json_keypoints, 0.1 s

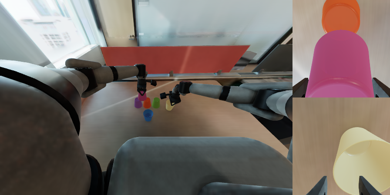R 493 -149 112, 5 2 -100, 100 0 5, 31. L 562 92 175, 0 -1 -100, -100 1 0, 61. Base. Camera 64 60 628, 69 0 -72, 0 -100 0
{"right": {"points": [487.2, -151.1, 231.4, 467.8, -149.2, 110.3, 518.7, -149.1, 112.9]}, "left": {"points": [561.4, 93.1, 294.6, 521.4, 92.4, 174.5, 602.3, 91.9, 174.8]}, "base": [0.0, 0.0, 0.000]}

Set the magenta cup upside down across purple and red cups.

{"right": {"points": [485.8, -151.0, 230.1, 465.5, -149.3, 109.0, 517.4, -149.1, 111.4]}, "left": {"points": [561.3, 94.2, 292.9, 523.8, 93.7, 172.8, 599.5, 93.4, 173.0]}}
